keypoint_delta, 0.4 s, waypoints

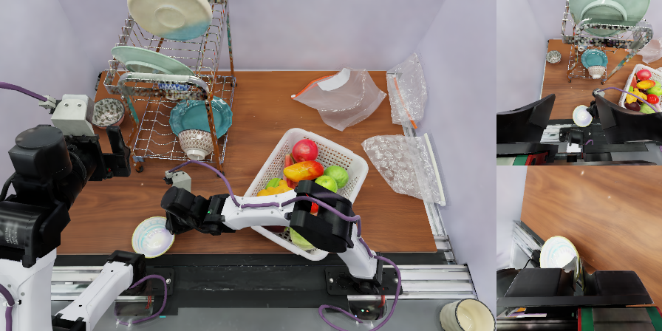R -212 898 318, -64 69 34, 75 46 48, 7. L -284 566 355, 0 42 91, 100 1 0, 86. Camera 954, 1 87 49, 100 -1 0

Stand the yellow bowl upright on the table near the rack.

R502496500503501503492495496
